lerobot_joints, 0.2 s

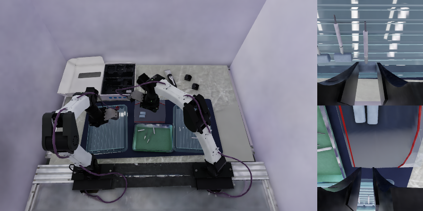R joints 42 130 116 -68 -8 -43, 329 -2 84, 0 18 -98, 100 -7 -1, 20. L joints -1 92 56 -54 11 86, 260 311 51, 0 -19 -98, -100 -9 1, 31. Camera -177 2 965, 52 -3 -86, -2 -100 3
{"right_j1.pos": 41.9, "right_j2.pos": 130.5, "right_j3.pos": 115.6, "right_j4.pos": -68.3, "right_j5.pos": -7.8, "right_j6.pos": -42.6, "right_grip.pos": 24, "left_j1.pos": -0.8, "left_j2.pos": 92.4, "left_j3.pos": 55.9, "left_j4.pos": -53.7, "left_j5.pos": 10.7, "left_j6.pos": 85.8, "left_grip.pos": 36}

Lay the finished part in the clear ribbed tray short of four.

{"right_j1.pos": 41.9, "right_j2.pos": 130.5, "right_j3.pos": 115.6, "right_j4.pos": -68.3, "right_j5.pos": -8.0, "right_j6.pos": -42.6, "right_grip.pos": 23, "left_j1.pos": -0.5, "left_j2.pos": 93.3, "left_j3.pos": 53.3, "left_j4.pos": -49.8, "left_j5.pos": 10.5, "left_j6.pos": 86.0, "left_grip.pos": 0}
